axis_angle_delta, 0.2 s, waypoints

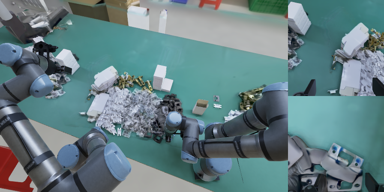R 195 -158 17, 4 0 -100, -99 12 -4, 70. L 376 428 439, 49 -2 -87, -3 -100 1, 88. Camera -142 -27 1057, 53 3 -85, 3 -100 -2

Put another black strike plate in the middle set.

right position: 0.0 0.0 0.0; rotation: 0.62 0.78 -0.05 0.1; gripper: 6.7
